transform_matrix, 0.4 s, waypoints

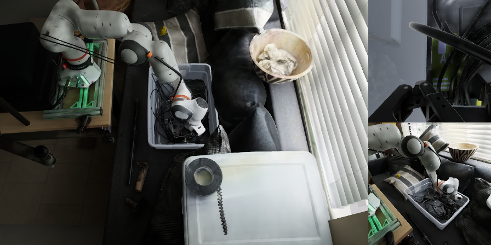R 472 -295 -294, -36 -20 -91, 2 97 -22, 52. Camera 472 -891 1128, 2 45 -89, 100 -6 -1
matrix: -0.934 0.021 -0.358 0.472 0.099 0.974 -0.201 -0.295 0.344 -0.224 -0.912 -0.294; gripper: 0.052

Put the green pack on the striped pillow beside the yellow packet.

matrix: -0.936 0.016 -0.352 0.473 0.100 0.970 -0.221 -0.297 0.338 -0.242 -0.909 -0.298
